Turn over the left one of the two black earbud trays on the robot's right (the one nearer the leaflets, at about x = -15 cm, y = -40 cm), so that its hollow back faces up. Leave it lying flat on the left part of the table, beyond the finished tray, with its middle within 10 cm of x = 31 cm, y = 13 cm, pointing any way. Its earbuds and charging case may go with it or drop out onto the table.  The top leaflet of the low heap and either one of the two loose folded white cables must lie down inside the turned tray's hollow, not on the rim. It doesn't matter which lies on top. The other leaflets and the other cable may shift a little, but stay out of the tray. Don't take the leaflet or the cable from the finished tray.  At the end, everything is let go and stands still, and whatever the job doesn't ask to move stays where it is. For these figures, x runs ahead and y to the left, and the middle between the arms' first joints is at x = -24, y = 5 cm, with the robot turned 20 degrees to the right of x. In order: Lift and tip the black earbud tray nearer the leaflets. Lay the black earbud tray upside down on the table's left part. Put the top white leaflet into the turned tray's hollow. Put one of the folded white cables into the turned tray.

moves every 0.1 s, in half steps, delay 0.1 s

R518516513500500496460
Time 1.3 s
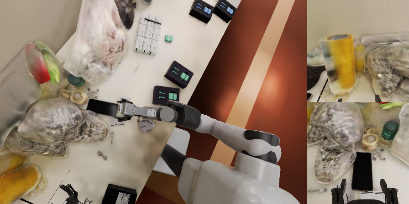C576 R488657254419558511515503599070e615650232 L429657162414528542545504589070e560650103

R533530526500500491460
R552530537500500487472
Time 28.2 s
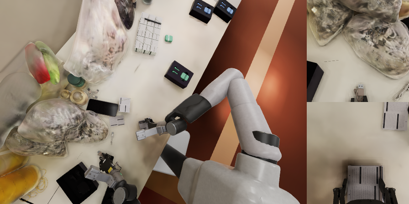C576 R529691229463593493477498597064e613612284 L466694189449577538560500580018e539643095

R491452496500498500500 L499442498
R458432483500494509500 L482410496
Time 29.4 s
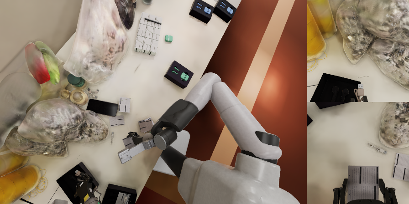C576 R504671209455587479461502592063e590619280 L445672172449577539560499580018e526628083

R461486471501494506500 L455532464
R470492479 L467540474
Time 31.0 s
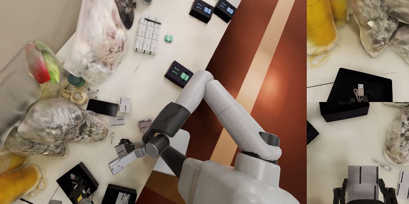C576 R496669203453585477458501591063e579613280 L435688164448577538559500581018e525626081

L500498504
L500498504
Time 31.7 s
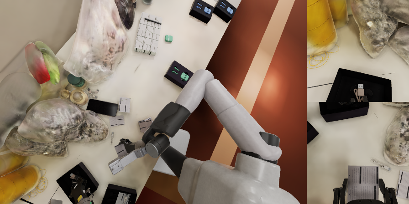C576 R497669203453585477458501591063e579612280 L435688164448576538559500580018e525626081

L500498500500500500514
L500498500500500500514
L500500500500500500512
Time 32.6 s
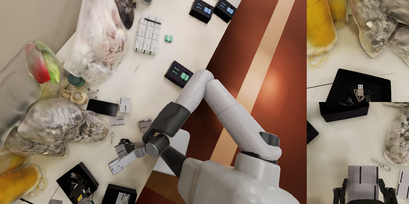C576 R497669203453585477458501591063e579612280 L436687164449577538560500580031e524626081

R487498487499498503500 L496428487
R470498472 L497428472
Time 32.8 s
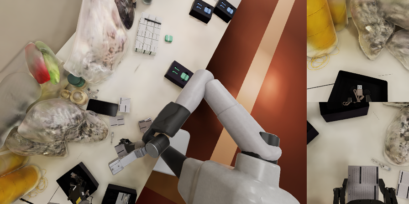C576 R496669202452585477458501591063e577613280 L436680164449577538560500580031e524624079

R469496469 L497440468
R462496461499496503500e453498479 L499452458501492502500
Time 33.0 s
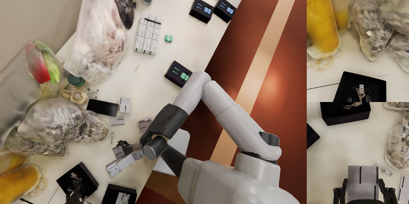C576 R493669199452584476458501591063e574614278 L436674161448577538560500580031e525623077

R452494453498492505500e446496473 L502458445502488504500
R447492453498492505500 L504462440502488504500
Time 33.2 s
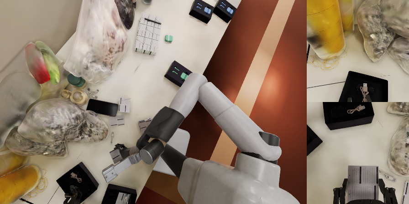C576 R488669195451584474455501589063e569614275 L436670156446576537556500583031e527621073

R446494451498494505500 L505468439502486504500
R445496449498494505500 L506474436501484506500
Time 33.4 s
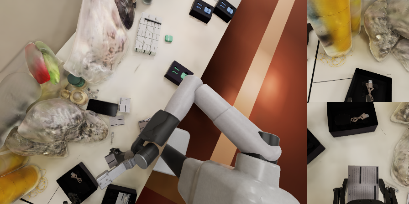C576 R483668190450582473453501588063e564614272 L436666150443575535552500586031e530619069

R446496446496492506500 L508476436501484506500
R466498468498496505500 L506488459501492502500
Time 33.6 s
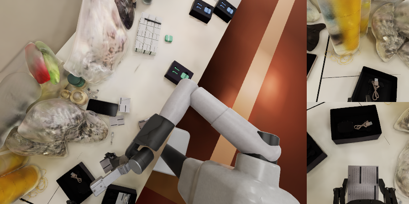C576 R477668184450581470451501587063e560614268 L437663144440573532547500588031e532617066

R467500470500496504500 L504490460501492502500
R454502458498494505500e462490468 L508486449502490504500
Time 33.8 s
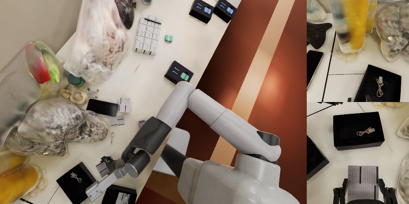C576 R475668182449580469450501586063e557614265 L438663140439573531545499590031e535615063

R444500447496492506500 L509484437500488504500
R465500471500494504500 L507492461499492503500
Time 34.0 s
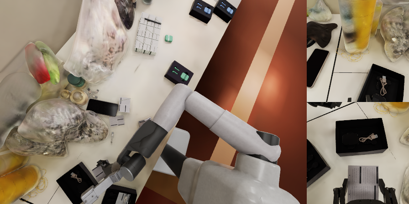C576 R469668176448579466447501585063e554613262 L438661134436571529541500591031e537613060

R465504471499496503500 L507496470498494501500
R454508458498494505500 L508494467500494500500
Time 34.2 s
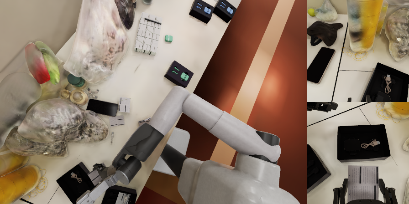C576 R466668174448578465446501584063e550613259 L439660132435571527539500592031e539610057

R445510449498494505500 L506492459501494502500
R467506470 L504496476
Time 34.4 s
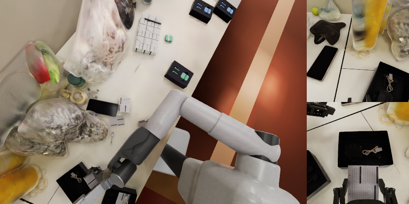C576 R461669169447577463444501583063e548612255 L439659128434570526537500593031e540608056

R468510471499498503500 L503500492
R456520462498496505500
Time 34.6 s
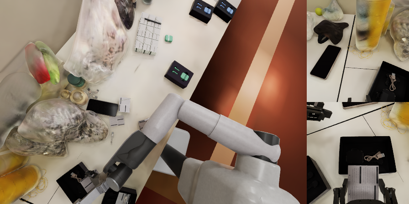C576 R458670166447576462443501582063e545612252 L440659127434571526536500593031e541606055

R449524452500494504500
R470514471
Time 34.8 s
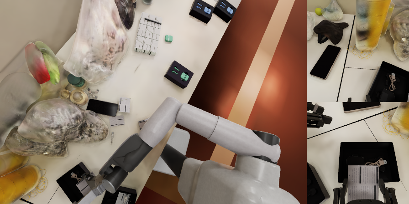C576 R453673161447575461441501581063e543612247 L440659127434571526536500593031e541606055

R472522476
R467534474
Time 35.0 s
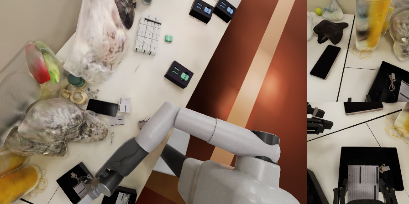C576 R450674159446575460441500581063e541611243 L440659127434571526536500593031e541606055

R470536472
R477530476e493512454
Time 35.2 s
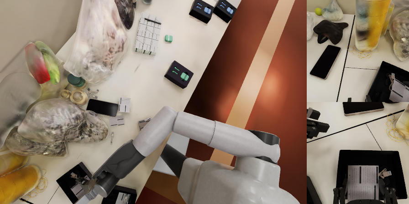C576 R447678157446575461441500581063e539612238 L440659127434571526536500593031e541606055

R487518484
R494518487
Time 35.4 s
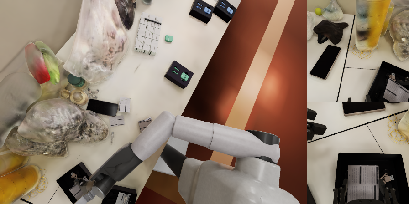C576 R445680155446575461441500581063e539612235 L440659127434571526536500593031e541606055

R494520492
R495522494
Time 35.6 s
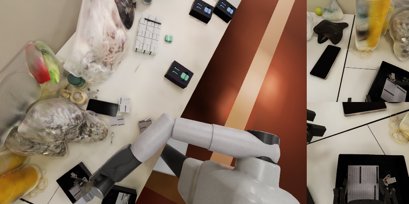C576 R444681154446575461441500581063e539613233 L440659127434571526536500593031e541606055

R496520493
R496516493
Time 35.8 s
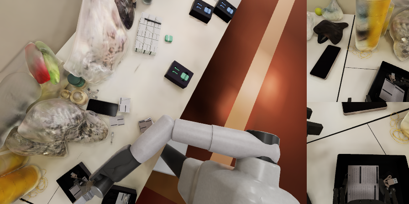C576 R444683154446575461441500581063e538613231 L440659127434571526536500593031e541606055

R497516495
R496516496
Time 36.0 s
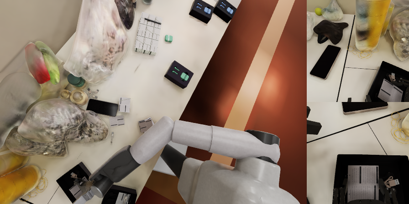C576 R443684153446575461441500581063e538614230 L440659127434571526536500593031e541606055

R497516495
R498510496
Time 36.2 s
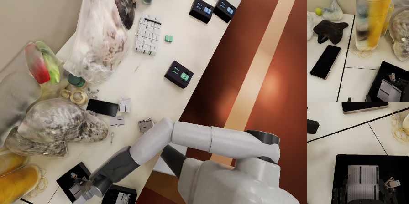C576 R443686153446575461441500581063e538614229 L440659127434571526536500593031e541606055

R501504497
hold
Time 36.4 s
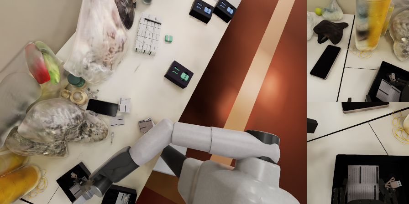C576 R443686153446575461441500581063e538614228 L440659127434571526536500593031e541606055

hold
R502502499498498501507
R502502499498498501507
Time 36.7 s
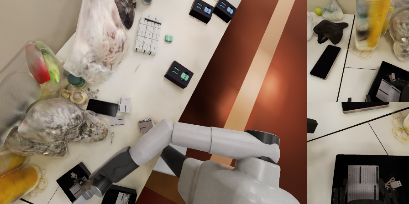C576 R443686152446574460440500580065e538614228 L440659127434571526536500593031e541606055

R501504502500500500505
hold
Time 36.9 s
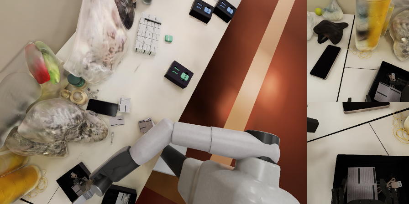C576 R443686153446574460440500580070e538614228 L440659127434571526536500593031e541606055

hold
hold
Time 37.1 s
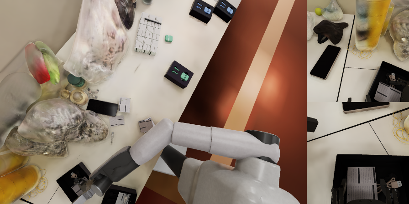C576 R443686153446574460440500580070e538614229 L440659127434571526536500593031e541606055

R506468504
R513436509
R521404521
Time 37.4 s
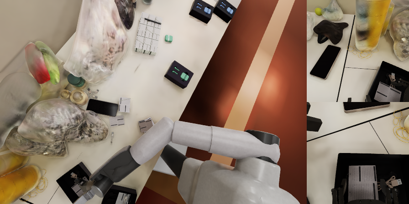C576 R445681153447575460440500580070e539613233 L440659127434571526536500593031e541606055

R532392529
R533402530
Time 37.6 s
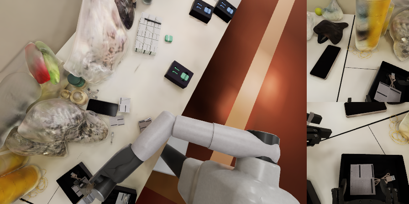C576 R449671156447575461441500580070e539611239 L440659127434571526536500593031e541606055

R531416527
R517454516e513504525
